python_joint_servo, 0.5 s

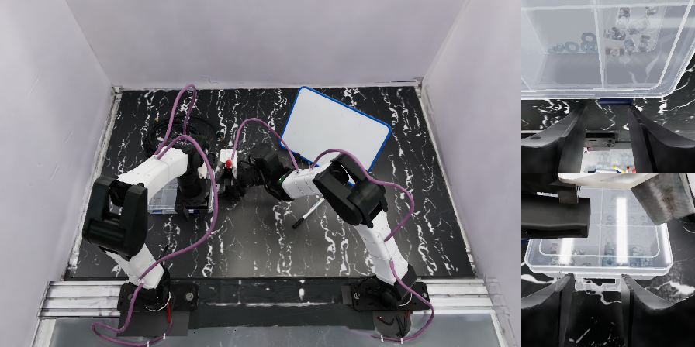R joints 45 129 72 37 -44 -13, 308 165 43, -2 97 -25, 100 2 -1, 42. L joints -17 96 62 -60 0 -16, 217 222 47, -7 1 -100, -1 -100 -1, 38. Camera -182 29 957, 51 0 -86, 0 -100 -1
right.servo_j([0.788, 2.249, 1.252, 0.647, -0.767, -0.226])
right.gripper.move(0.042)
left.servo_j([-0.298, 1.674, 1.082, -1.054, 0.008, -0.287])
left.gripper.move(0.038)

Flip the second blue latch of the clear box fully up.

right.gripper.move(0.030)
left.servo_j([-0.444, 1.227, 0.691, -0.666, -0.184, -0.402])
